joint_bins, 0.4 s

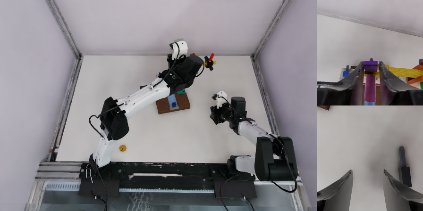R joints 1 72 24 5 -22 -24, 295 -254 58, 67 38 -64, 54 -84 7, 44. L joints -53 120 116 -28 -64 -29, 430 -22 305, 94 25 -22, 26 -96 3, 20. Camera -185 27 990, 49 1 -87, 1 -100 -1

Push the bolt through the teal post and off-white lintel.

85 143 143 107 94 95 128 127 129 118 133 126 128 0
